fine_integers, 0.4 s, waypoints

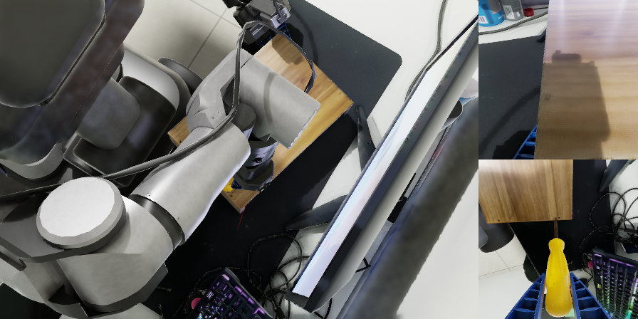R 290 -2 267, -5 -22 -97, 96 -29 2, 27. L 239 317 16, 86 -24 -45, -27 -96 -1, 13. Camera 385 -123 1209, -10 16 -98, 85 52 0
28964,-219,26739,23904,17785,-2575,2666,23878,31729,1583,25445,-3519,15602,1306

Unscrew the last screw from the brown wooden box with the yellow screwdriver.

29659,-467,26990,25772,15271,-2841,0,23860,31737,1585,25447,-3511,15615,0
